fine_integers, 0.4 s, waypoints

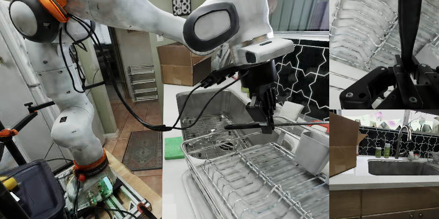R 297 -545 436, 0 -30 -95, 100 0 0, 16. Camera -113 -626 683, 60 67 -44, 70 -70 -11
29720,-54510,43631,20543,20588,-3139,1646

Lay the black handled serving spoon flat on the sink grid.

41813,-43957,49493,20326,22191,-2190,4
